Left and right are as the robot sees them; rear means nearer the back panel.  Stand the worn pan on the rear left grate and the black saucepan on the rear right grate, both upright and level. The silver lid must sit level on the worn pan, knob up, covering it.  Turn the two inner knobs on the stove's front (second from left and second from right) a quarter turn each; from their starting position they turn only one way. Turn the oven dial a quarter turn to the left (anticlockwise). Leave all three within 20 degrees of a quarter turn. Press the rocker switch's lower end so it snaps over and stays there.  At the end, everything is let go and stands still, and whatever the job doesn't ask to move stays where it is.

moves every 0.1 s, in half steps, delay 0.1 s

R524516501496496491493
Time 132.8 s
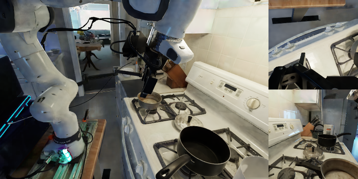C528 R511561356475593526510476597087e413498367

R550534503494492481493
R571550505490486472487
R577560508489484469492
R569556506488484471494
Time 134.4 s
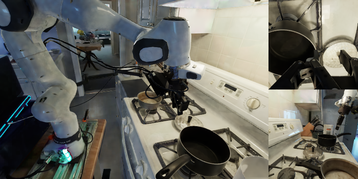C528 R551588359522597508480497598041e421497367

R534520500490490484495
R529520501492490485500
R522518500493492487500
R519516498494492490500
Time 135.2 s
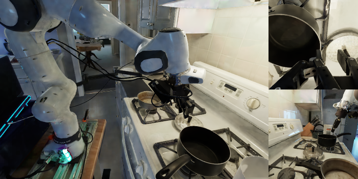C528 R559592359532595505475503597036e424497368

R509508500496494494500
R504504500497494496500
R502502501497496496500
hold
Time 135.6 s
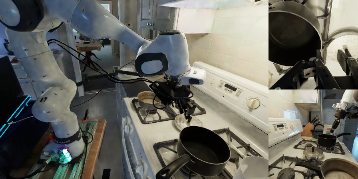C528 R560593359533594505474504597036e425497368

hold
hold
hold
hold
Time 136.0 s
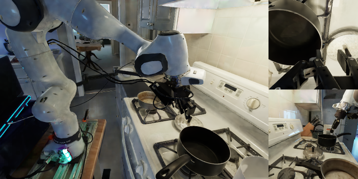C528 R560593360534594505473505596036e425497368

hold
hold
hold
R508522497
R521548495499498497500
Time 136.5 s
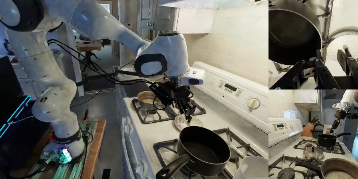C528 R560593359534594504473505596036e426497368

R530572493
R537584494
R536574496
R534562500
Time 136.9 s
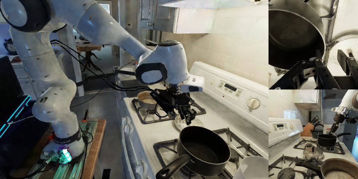C528 R563603358535593503472508596036e431498368

R530550502
R529540504
R528532503
R524524501
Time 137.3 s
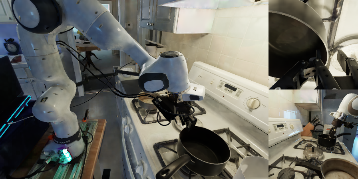C528 R565610359535594503471508595036e438499368

R524520501
R524518501
R526518502
R524516501
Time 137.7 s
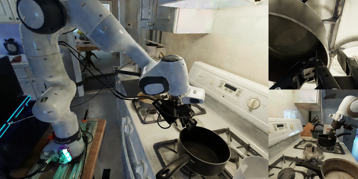C528 R565612359535594503471508595036e440499369

R524516501
R525516499
R524512501
R522510500
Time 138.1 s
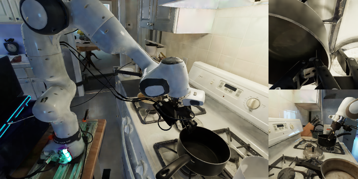C528 R566614359535594503471508595036e441500369

R521506502
R520504501
R520502501503502499464
R520502501503502499464
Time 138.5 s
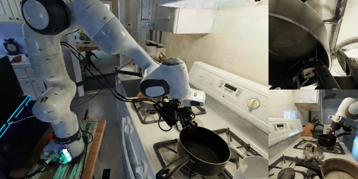C528 R567615359535593503471508596032e442500369

R518504500503500499468
R512504499502500501478
R507504499502500501488
R502502501502500501493
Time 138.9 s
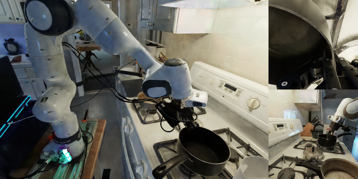C528 R569615359536593504472507596007e444501369

R499502502499500502493
R496502503499498502493
R496502503
R496502503
R496502503
R496502503
R497502501
R497502501
R497502501
R496502500
R496502500
R496502500
R496502500
R496502500
R496502500
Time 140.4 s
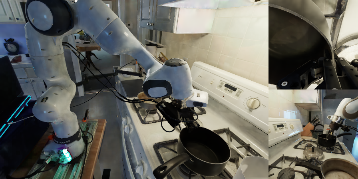C528 R569615359536593504472507596007e444501369

R496502500
R496502500
R496502498
R498474499
R498446499
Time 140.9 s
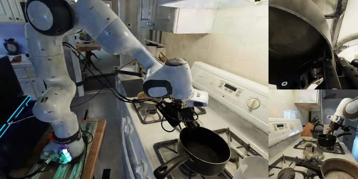C528 R569615359535593504471507595007e444501369

R524432506
R554420510502506496493
R562420507502506492493
R588430509501506489493
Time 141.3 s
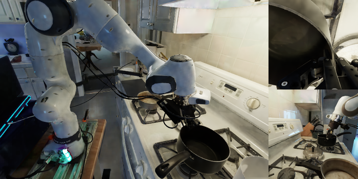C528 R570611361531595505469505595007e445501369

R605446511500506491493
R619456514500508491493
R603462510500508491493
R609462511500508491493
